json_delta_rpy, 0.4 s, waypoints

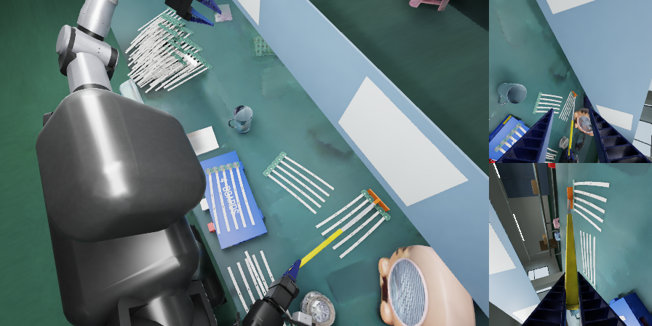R 301 -238 171, 90 31 -32, -32 -4 -95, 15. L 398 499 476, 73 -39 -57, 44 -36 82, 50. Camera 142 -192 969, 19 37 -91, 89 -46 0

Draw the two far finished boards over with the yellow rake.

{"right": {"position": {"x": -59.3, "y": -11.9, "z": -2.3}, "rotation": {"roll": 0.2, "pitch": -0.5, "yaw": -3.1}, "grip": 0.00}, "left": {"position": {"x": 0.0, "y": -0.2, "z": 0.0}, "rotation": {"roll": 0.6, "pitch": 0.4, "yaw": 0.5}}}
